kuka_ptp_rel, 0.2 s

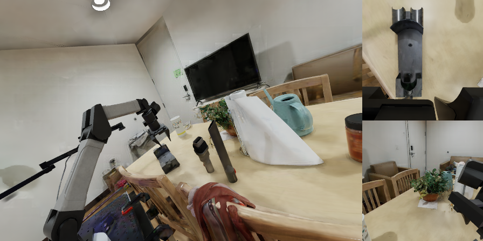R joints 29 138 130 -66 -8 -47, 445 239 149, 17 25 -95, 97 -24 11, 55. Camera 215 -459 394, 47 86 -22, 76 -52 -40

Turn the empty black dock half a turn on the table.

PTP_REL {A1 0.03, A2 0.17, A3 0.26, A4 -0.05, A5 0.01, A6 0.03}
GRIP(55.1)
